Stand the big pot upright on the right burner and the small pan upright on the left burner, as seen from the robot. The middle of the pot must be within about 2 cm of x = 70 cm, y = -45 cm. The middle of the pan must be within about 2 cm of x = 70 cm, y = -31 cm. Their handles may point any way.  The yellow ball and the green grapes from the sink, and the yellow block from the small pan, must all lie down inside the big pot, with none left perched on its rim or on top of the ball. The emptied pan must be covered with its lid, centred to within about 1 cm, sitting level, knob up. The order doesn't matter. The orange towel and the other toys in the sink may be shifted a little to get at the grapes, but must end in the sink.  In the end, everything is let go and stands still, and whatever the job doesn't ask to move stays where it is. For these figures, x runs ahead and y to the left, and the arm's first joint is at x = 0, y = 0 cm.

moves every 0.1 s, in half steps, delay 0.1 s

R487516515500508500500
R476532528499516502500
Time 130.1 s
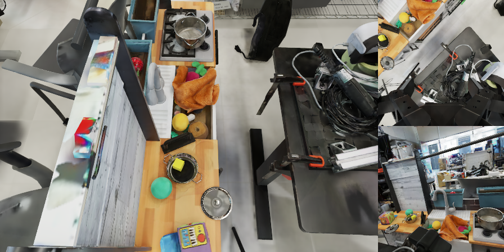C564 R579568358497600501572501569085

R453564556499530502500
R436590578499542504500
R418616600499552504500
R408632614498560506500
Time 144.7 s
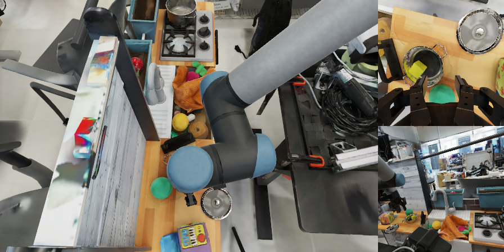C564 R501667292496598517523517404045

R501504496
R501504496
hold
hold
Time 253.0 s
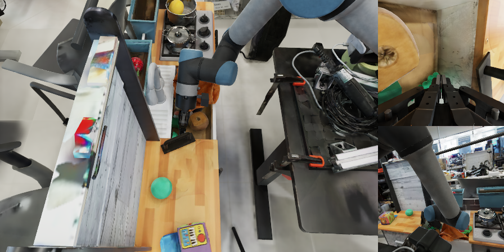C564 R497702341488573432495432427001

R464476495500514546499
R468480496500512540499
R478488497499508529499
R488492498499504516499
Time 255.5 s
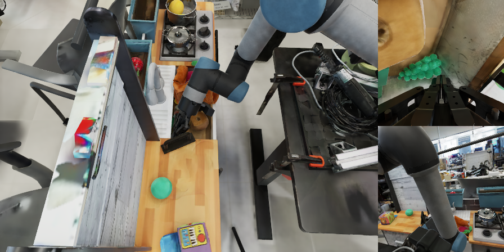C564 R490701338459561433525437427001

R517508499503492490499
R513508500502494492499
R511508499502496494499
R509508499
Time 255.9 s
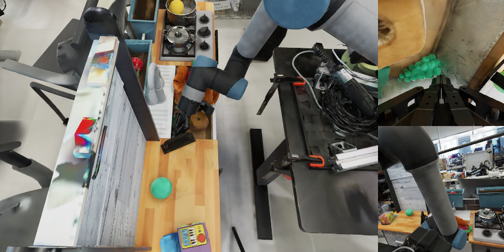C564 R491701338462563432526437427001

R508508500
R506508500
R506508500
R506508500
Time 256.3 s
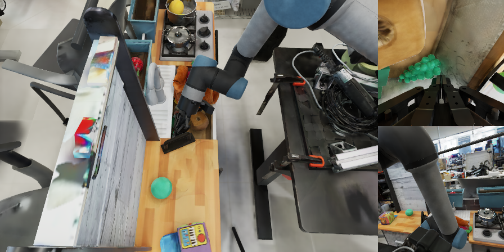C564 R491701338463563432526436427001

R506508500
R506508500
R506508500
R506508500
R506508500
R511508499503500478499
R515508500504502461499
R519508500505500449499
R523508499507496445499
R525510500505492449499
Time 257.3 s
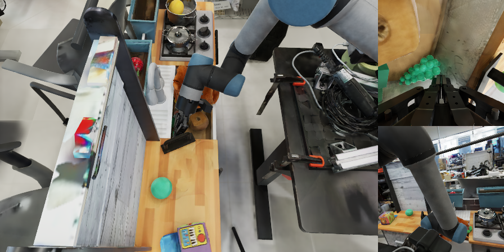C564 R492701338470567432519434427001

R527510500504490455499
R527510500503488463499
R529510501501488469499
R525510501501492477499
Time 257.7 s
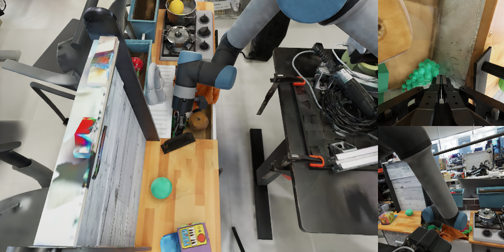C564 R493701338485572432509433427001

R521510500501494484499
R517510499502496488499
R515510500502498492499
R513510500502498494499
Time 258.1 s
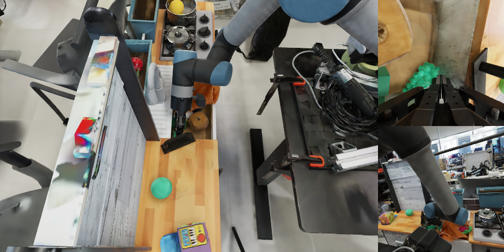C564 R495701338491572432506432427001

R513510500
R513510500
R513510500
R511510499
R511510499
R511510499
R511510499
R511510499
R515510500
R516510501502496494499
R520508504502496494499
R522508505500494494499
R522508505500494494499
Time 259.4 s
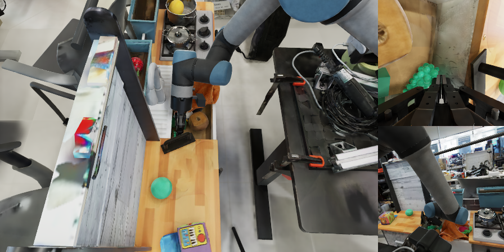C564 R495701338492572431506432427001

R523508507500494494499
R519508506500496494499
R517508505502496494499
R513510504
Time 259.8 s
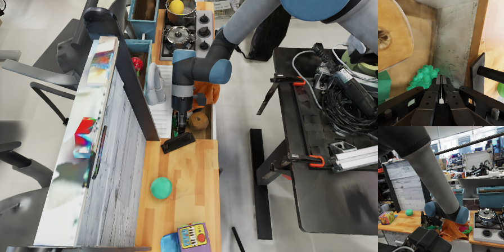C564 R496701338494572431507431428001

R511510506
R511510506
R509510505
R510508503
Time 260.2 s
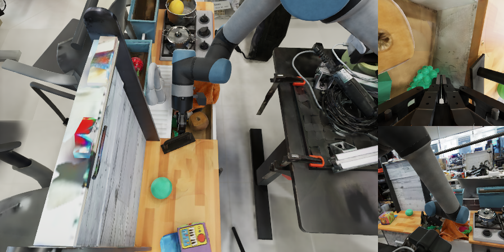C564 R497701339495572431507431428001

R510508503
R510508503
R510508503
R510508503
R510508503
R510508503
R510508503
R513510504
R515510507504496499499
R517510507506494500499
R518510508506494500499
R520510508506492500499
R522510509508492500499
R522510509508492500499
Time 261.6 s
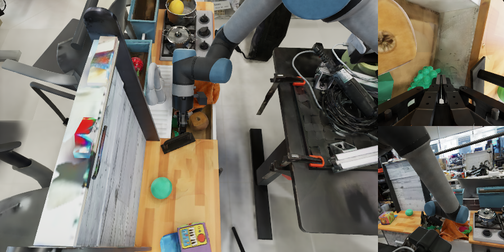C564 R498701339496573432509432427001

R524510510508492500499
R520510508507494498499
R519512506505496497499
R517512505
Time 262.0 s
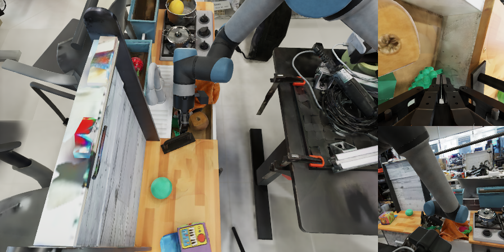C564 R499701340496575433512434426001

R516512503
R516512503
R516512503
R514512502
R514512502
R514512502
R514512502
R514512502
R514512502
R514512502
R518512503503496497499
R519510506505494497499
R521510507507492498499
R522510509509490499499
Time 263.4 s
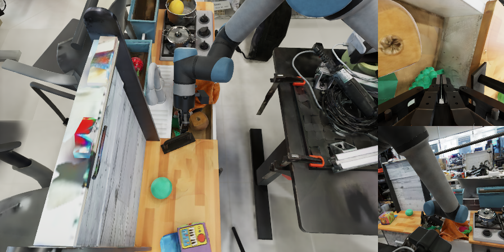C564 R499701340497575434514435425001

R523510507509490499499
R523510507508490500499
R523510507508490500499
R523510505508490500499
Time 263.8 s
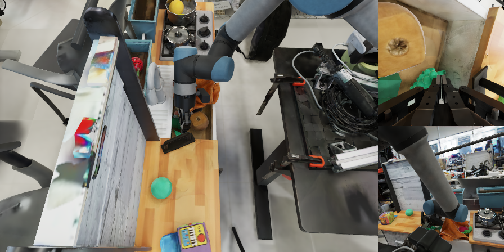C564 R500700342498577436517438424001

R522510505506492500499
R520510502505494497499
R517508499503496497499
R515508498
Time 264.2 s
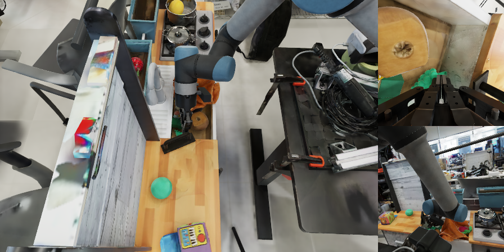C564 R501701342498579438520440423001

R513508498
R513508498
R511508497
R511508497
R511508497
R511508497
R511508497
R511508497
R511508497
R511508497
R509506497
R507504498
R506502500
R504502499
R502498501
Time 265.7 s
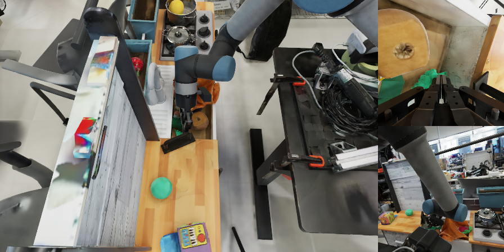C564 R501701343499579438520440423001

R502496501
R501488503503496503499
R501482504504494508499
R500474508511480524499
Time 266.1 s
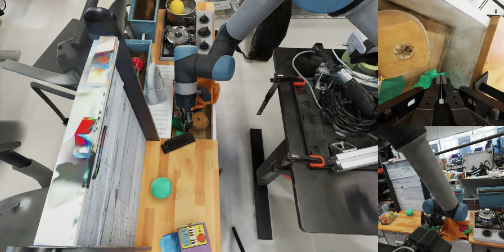C564 R502700343500579438520440423001

R496470511517466539499
R496470513523452553514
R496474513527440561500
R496478511530434564508
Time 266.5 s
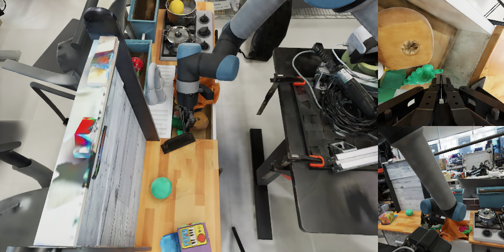C564 R502698344496582443537448423001

R498482512534430565508
R499486510536426566506
R500488508538424564500
R500490506539424563515
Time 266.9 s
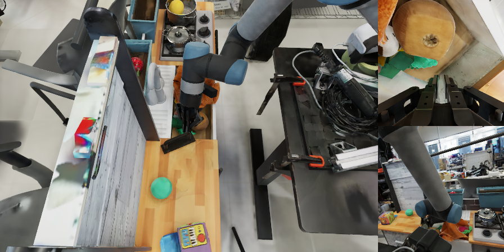C564 R502697345488587451568472433010

R502492507542422561517
R503494505542422559523
R503496505545422558521
R503498503542426553522
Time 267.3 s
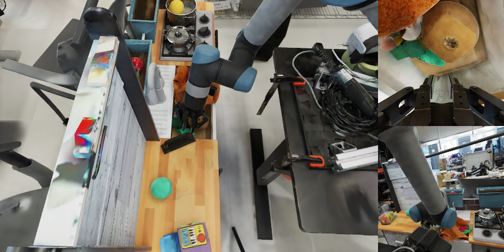C564 R503697346480590461590501456025

R504498501541432549520
R502500501531450535512
R503500499520466523509
R501500498513482512500
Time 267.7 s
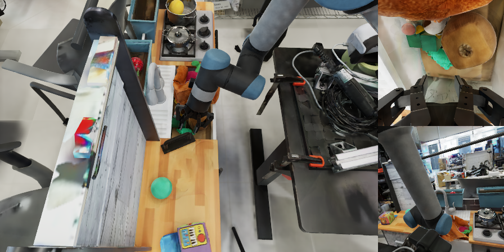C564 R503697347471590469595525484044

R501500498506490506500
R501500498503496503500
hold
hold
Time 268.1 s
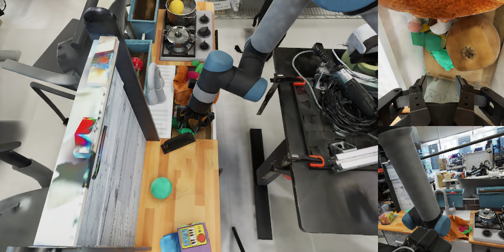C564 R503697347469590470595530491046

hold
hold
hold
hold
R491502508500512500481
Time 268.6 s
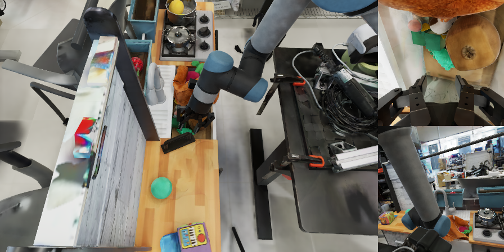C564 R503697346469590470595530491046

R481504515501524498481
R472508523499536497464
R464512527499546497464
R462520528494552498468
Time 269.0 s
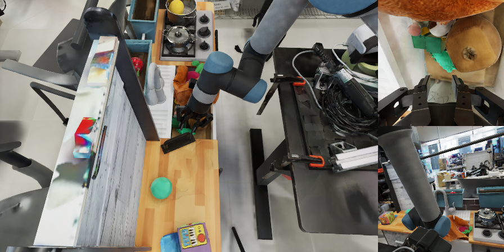C564 R502698348467591473594529484031

R463526526492556500476
R466532523492554500484
R469536520490552499490
R474536515492542500495
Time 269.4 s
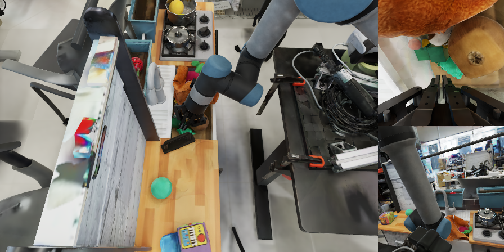C564 R498701351463590478589527462004

R479534512494532500500
R486526504496520501500
R492520498498512499500
R499512491498506499500
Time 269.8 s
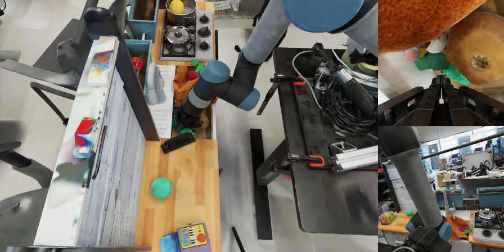C564 R496705352460590481582526449001

R502506486
R505502483
R508502482
R508502480
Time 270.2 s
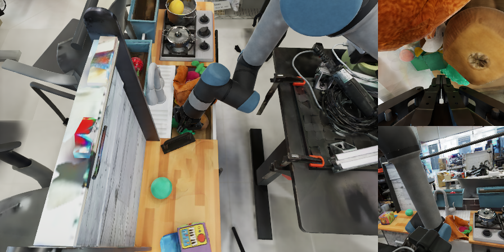C564 R496706351460590482581525447001

R510502480
R510502480
R510500480
R509500484
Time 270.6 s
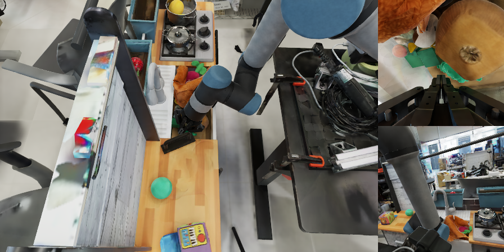C564 R497706348460590482581525447001

R506500489
R504500493
hold
hold
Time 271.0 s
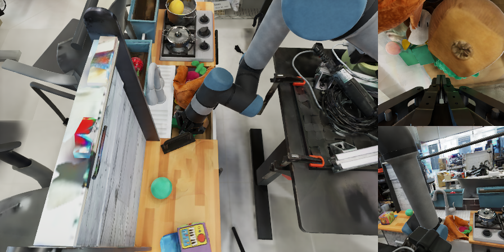C564 R498706347460590481581525447001

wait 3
R499486502503496497499
R499472502504490493499
R508462500511472487514
R515454500515456479510
R523456499519440472523
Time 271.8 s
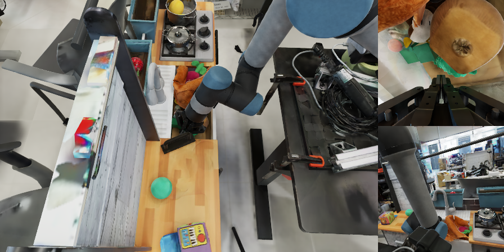C564 R498704346464591482584524452001

R530462499520430469523
R534470498520426464533
R537478497520422462531
R535484496515428465535
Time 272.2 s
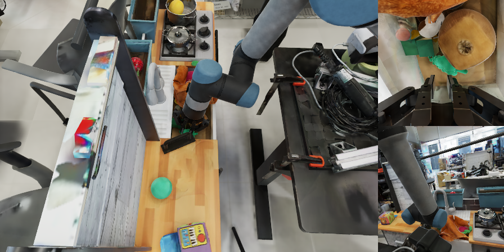C564 R502701346481596482596515477022

R532490498515434467532
R521490498510454476521
R513492500507470485513
R504492501502484492500
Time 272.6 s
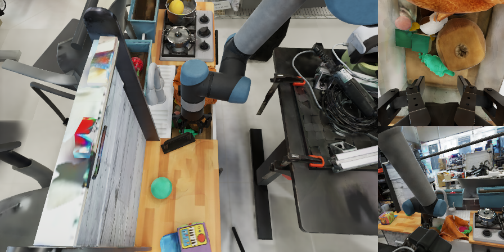C564 R507700345499599485600501505054

R499492502501492496500
R496492501
R493492502
R493492502
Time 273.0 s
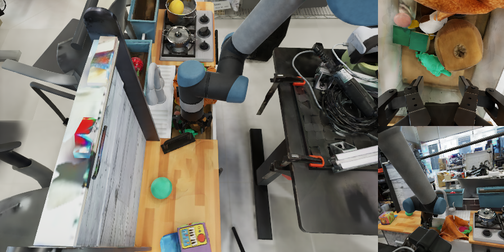C564 R508700345503599486600498510056

R496494501
R496496501
hold
hold
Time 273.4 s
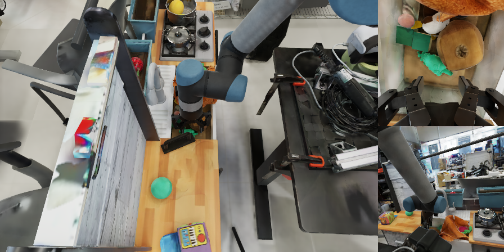C564 R507699346503599486599498510056

hold
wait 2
R501512498501500504500
R497522495503500509500
R497532495503500511505
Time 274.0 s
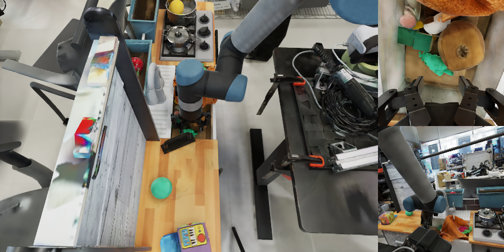C564 R507699346502599486600499510056

R500540494505500512505
R502542494504500508500
R504544495503500505500
R505542497
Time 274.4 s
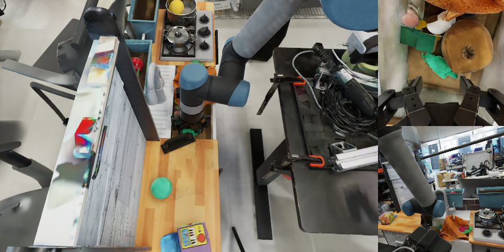C564 R505702345497599488599504510060

R505540497501500503500
R501530496495502509500
R495520494491502514500
R493510489484506516494
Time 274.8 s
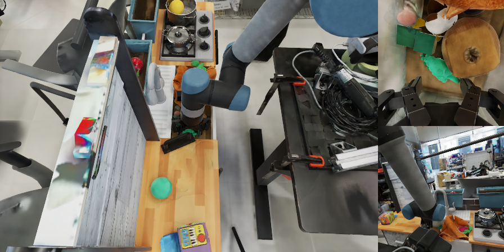C564 R505706345494599488599507510061

R491506489479508519494
R490504486478510518491
R490502486476510518491
R490502484474512517493
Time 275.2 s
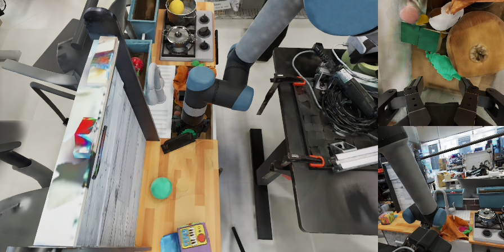C564 R503706343486597481599515506056

R490502484474512517495
R490502484474512517494
R492502485474512517495
R499504491482508509500
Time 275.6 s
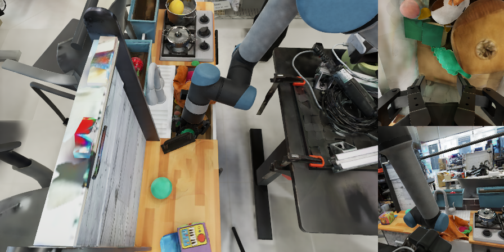C564 R501705341477593472597524500050

R508506496489506501500
R511506499495502496500
R512508502497502495500
R510508501
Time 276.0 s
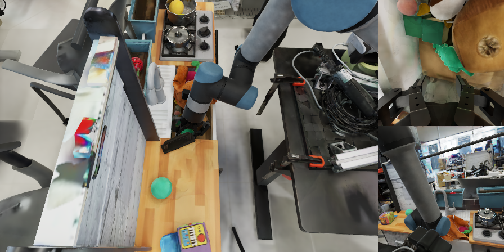C564 R500705340474591467596526496047

R508506502
R506504502
R506504502
R506504502
R504504501
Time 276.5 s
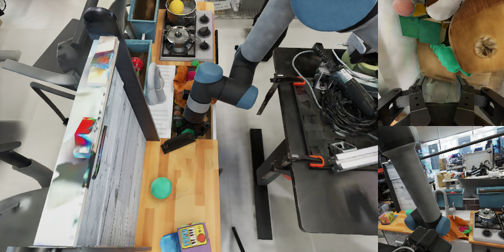C564 R501705340475591467597525495047

hold
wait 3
R510504503506498487508
R521506507512498474508
R524508516525502468511
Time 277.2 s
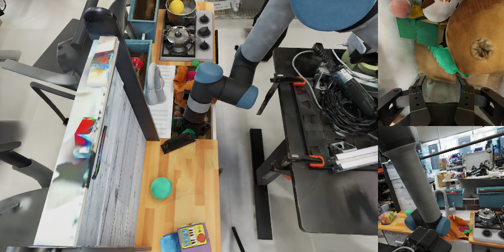C564 R502706341477592467597523495047

R522506524534506465511
R514502529543510471505
R506500533549514478500
R494498532544516493500
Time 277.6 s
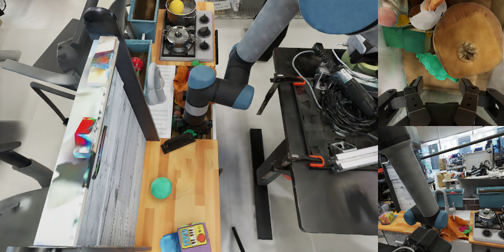C564 R506708343490597479599509495057

R485496527538516506500
R477492520528512517500
R473490512519508527500
R475492499502502526493
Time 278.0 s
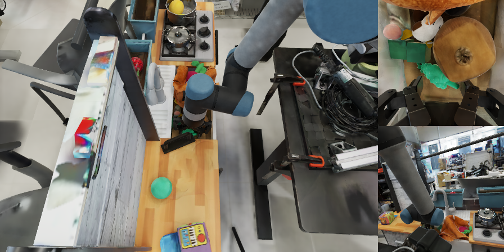C564 R505708347489599496599510490058

R478492489490494526493
R483494482480490523490
R484494478474486521490
R486494477471484520492
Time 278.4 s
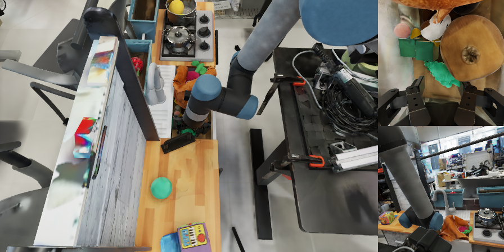C564 R502708346479598494597520490052

R486494477469484520495
R486494477469484520495
R488496477469486518495
R492496485478490510500
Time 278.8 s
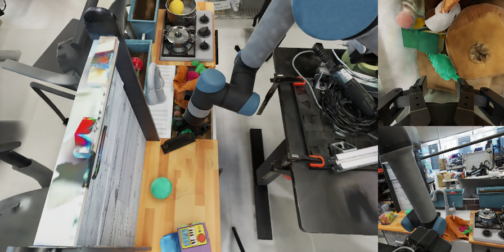C564 R501707343472594480596527494045

R499498491486492504500
R499498496494496500500
hold
hold
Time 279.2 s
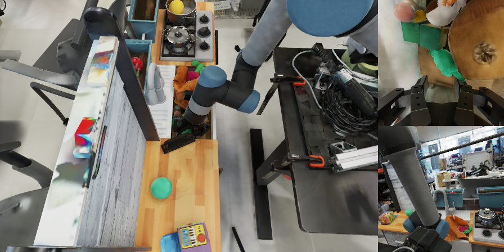C564 R501707342471591472596529495043

hold
R496498501
R496498501
R497498501
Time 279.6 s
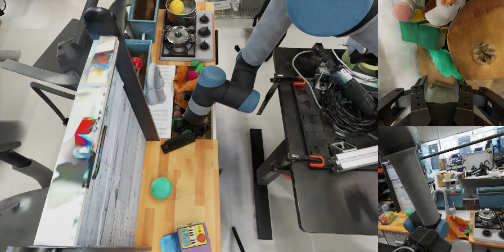C564 R501707342471592472596528495043

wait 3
R497486501496504501500
R496472501493508502500
R493462508492526504485
R490458518496542507485
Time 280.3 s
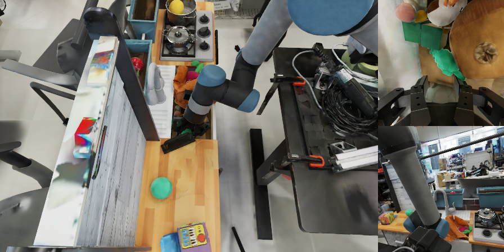C564 R500706342470591471595529494043

R485464529501560509469
R482472538507574511469
R477486545513582511470
R475496547517584512474
